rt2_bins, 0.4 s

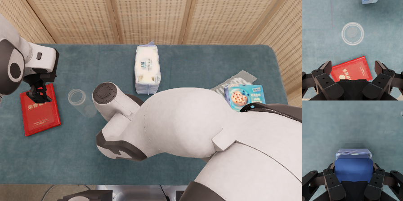R 365 97 53, 1 0 -100, -99 -11 -1, 60. L 429 312 266, 0 0 -100, -100 -2 0, 85. Camera 154 -24 860, 36 -1 -93, 1 -100 1

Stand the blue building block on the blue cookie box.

0 133 109 163 128 128 128 196 128 125 126 128 128 128 0
